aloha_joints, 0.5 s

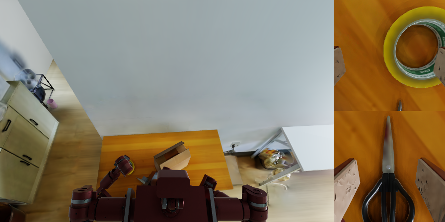R joints 128 -115 -149 -78 19 88 9, 210 150 66, 23 41 -88, 87 -50 0, 46. L joints 65 88 -46 -116 -12 134 -109, 287 324 93, 9 16 -98, 87 -50 0, 74. Camera -85 38 1378, 57 -3 -82, 0 -100 3
[1.131, 1.534, -0.809, -2.016, -0.211, 2.346, -1.894, 1.00, 2.234, -1.999, -2.600, -1.358, 0.325, 1.533, 0.159, 0.62]

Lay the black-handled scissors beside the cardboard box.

[1.131, 1.534, -0.809, -2.016, -0.211, 2.346, -1.894, 1.00, 2.202, -1.996, -2.615, -1.316, 0.288, 1.480, 0.150, 0.59]
